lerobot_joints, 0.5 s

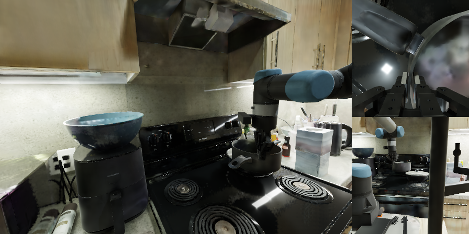R joints -210 -93 115 -116 -91 -70, 461 -114 190, 5 -5 -100, 64 -76 7, 6. Camera 256 411 417, 81 -57 -14, -58 -81 -6
{"j1.pos": -209.6, "j2.pos": -93.3, "j3.pos": 115.2, "j4.pos": -116.0, "j5.pos": -91.2, "j6.pos": -69.8, "grip.pos": 7}

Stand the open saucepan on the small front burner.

{"j1.pos": -230.2, "j2.pos": -100.3, "j3.pos": 121.7, "j4.pos": -115.0, "j5.pos": -90.4, "j6.pos": -84.8, "grip.pos": 0}
